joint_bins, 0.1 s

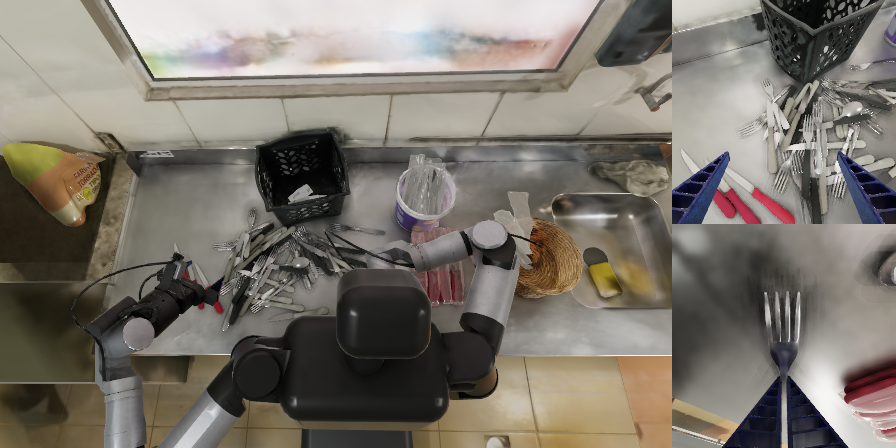R joints -87 -44 87 -128 -87 88 -38, 170 -135 13, -15 -20 -97, 79 -61 0, 6. L joints 65 51 69 -130 126 53 136, 245 408 215, 74 -34 -58, -40 -92 2, 103. Camera -46 38 1219, 39 2 -92, 0 -100 -2

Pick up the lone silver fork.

124 125 123 127 121 130 129 0 128 128 128 128 128 128 128 255
